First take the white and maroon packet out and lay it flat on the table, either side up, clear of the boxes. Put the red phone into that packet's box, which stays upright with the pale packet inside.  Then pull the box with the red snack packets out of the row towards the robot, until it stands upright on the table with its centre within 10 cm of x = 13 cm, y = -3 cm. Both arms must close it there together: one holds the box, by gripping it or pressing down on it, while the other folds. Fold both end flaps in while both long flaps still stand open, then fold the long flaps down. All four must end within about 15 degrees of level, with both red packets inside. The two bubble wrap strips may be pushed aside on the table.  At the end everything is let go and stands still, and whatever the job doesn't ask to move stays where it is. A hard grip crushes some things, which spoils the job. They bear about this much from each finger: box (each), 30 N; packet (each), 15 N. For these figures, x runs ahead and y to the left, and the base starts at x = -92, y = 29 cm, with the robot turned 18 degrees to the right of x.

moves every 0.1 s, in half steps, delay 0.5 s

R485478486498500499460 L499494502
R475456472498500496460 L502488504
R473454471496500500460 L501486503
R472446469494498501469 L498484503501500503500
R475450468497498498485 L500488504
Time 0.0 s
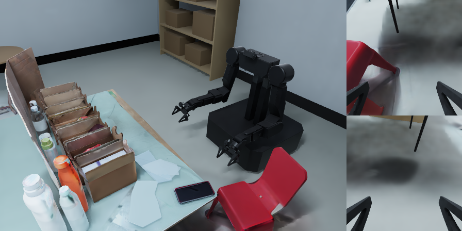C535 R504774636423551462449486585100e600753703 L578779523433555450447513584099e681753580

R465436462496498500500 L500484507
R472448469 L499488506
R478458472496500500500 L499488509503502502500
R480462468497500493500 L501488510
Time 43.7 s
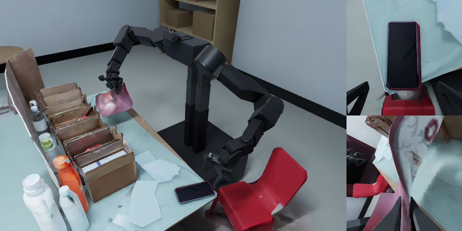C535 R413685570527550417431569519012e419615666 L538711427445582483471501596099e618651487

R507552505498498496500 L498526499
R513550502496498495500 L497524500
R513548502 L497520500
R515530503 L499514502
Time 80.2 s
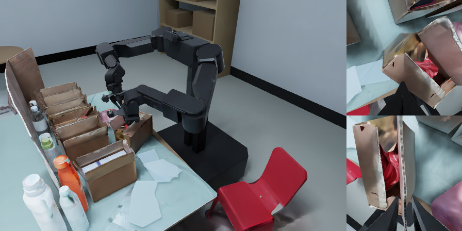C535 R434677519521594474415531544020e396620599 L445678483481596521467474591000e519624438

R569500503491472530500 L466482523494508495500e447456519
R574508504497468528500 L452478542494514495500
R567508496498466523500 L447478546494514498500
R541510495499476522500 L455484534492508497500
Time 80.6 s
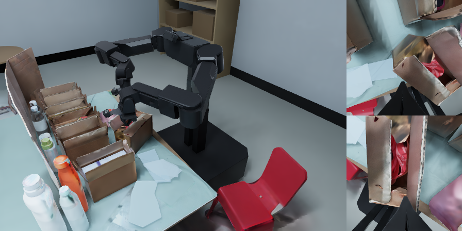C535 R442674522509595470409520536000e396617594 L444674478487598515466481592000e515618439

R535514493501478523500 L457484536494504498500e441464534
R541516490500474524500 L454484541496502499500e442464537
R539516491499474522500 L456484537494502501500
R528522495499480514500 L456490540
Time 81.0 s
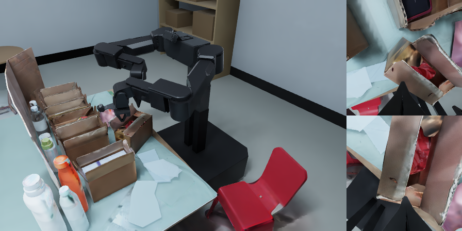C535 R454677521497595468402504521000e400615577 L437672486491599514473484595000e505612442

R515526496500488510500 L462496539
R511528498500492507500 L465498539
R511518495499494504500 L477494518e475480524
R510518500 L489510502e489490512
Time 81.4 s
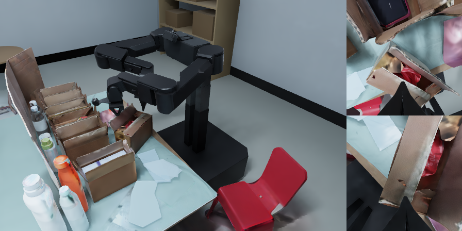C535 R460682520487594468401489509000e406613562 L429671497494599513478486597000e493608450

R505518496 L493520485496496499500
R507520497 L491520489
R507516497 L494522495
R506516499 L501522496
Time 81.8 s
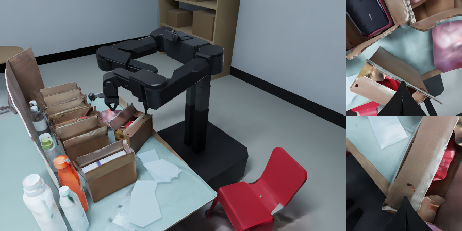C535 R462687520483593466402482502000e411614555 L422672507494599512479487597000e484608457

R504514501 L500516490
R504514501 L499512487
R504514501 L499512487
R504514501 L499512487
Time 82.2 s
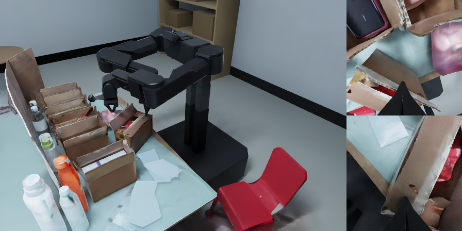C535 R462690520482592466402482502000e411616554 L421675508494599512478487597000e481609459

R504514501 L499512487
R504514501 L499506487
R503514502 L499500487
R504514501 L498498486
